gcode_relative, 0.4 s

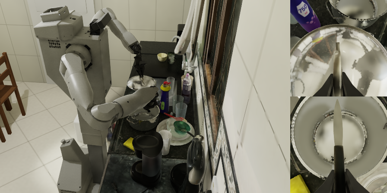R 418 -78 188, -23 41 -88, 86 50 1, 16. L 323 267 229, 28 -51 -81, -88 -48 0, 13. Camera 646 -1518 1281, -14 81 -56, 99 16 0

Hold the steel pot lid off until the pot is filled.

T1 G91 G1 X-6.1 Y15.3 Z-38.1 A-3.3 B-2.2 C2.8 S0.1
T2 G91 G1 X0.6 Y2.0 Z-0.1 A0.0 B0.0 C0.0 S0.0
